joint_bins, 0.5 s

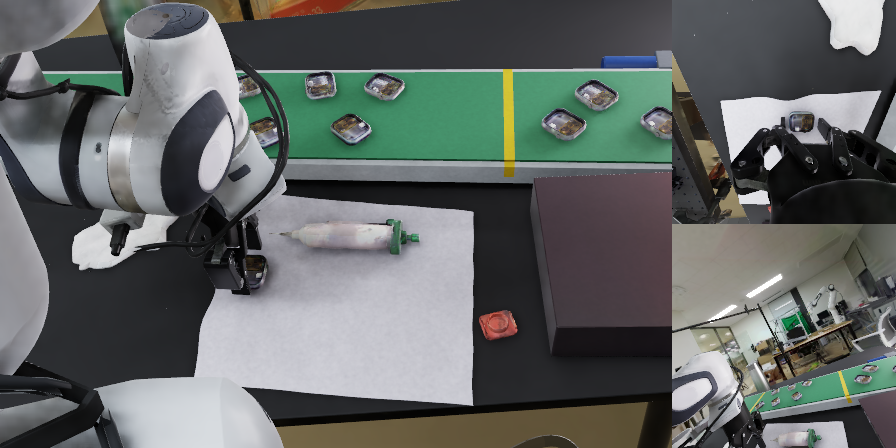R joints 16 18 -9 -151 17 168 83, 418 30 20, 0 0 -100, 100 -3 0, 61. Camera -123 -204 748, 63 14 -76, 9 -99 -11

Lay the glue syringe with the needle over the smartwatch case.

127 112 106 133 117 106 118 176
